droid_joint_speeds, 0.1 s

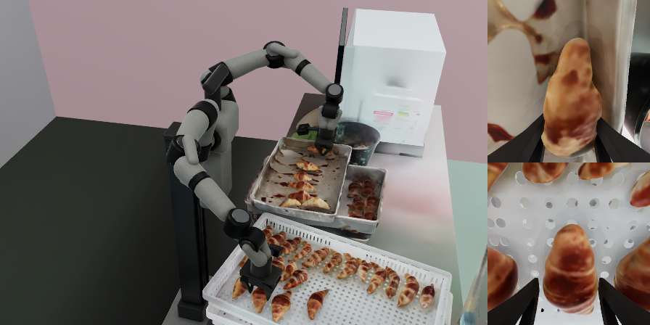R joints -77 83 -81 -64 8 -19 -72, 355 -583 236, -1 0 -100, 98 -20 -1, 51. L joints -107 33 -98 -80 -2 -58 -74, 431 138 279, -4 29 -96, 6 96 28, 38. Torso joints 707. Base. Camera 562 -1493 1318, -22 80 -56, 96 27 0

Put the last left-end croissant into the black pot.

[-0.25, 0.06, 0.14, 0.00, 0.00, 0.00, -0.37, 0.43, -0.19, 0.00, 0.04, 0.16, 0.37, -0.24, -0.27, 0.59, 0.000, 0.000, 0.000, 0.00]
